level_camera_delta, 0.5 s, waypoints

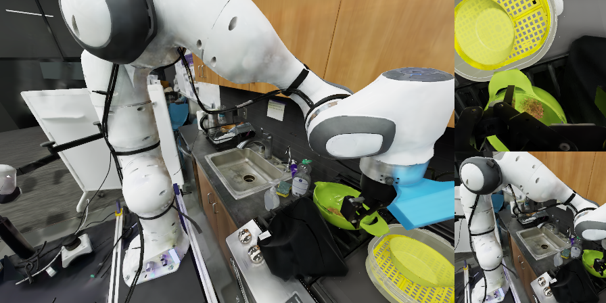R 346 350 260, 26 96 6, -96 26 -6, 88. Camera 760, -2 47 88, 100 4 0

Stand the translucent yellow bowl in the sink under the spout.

R557539446496484493500
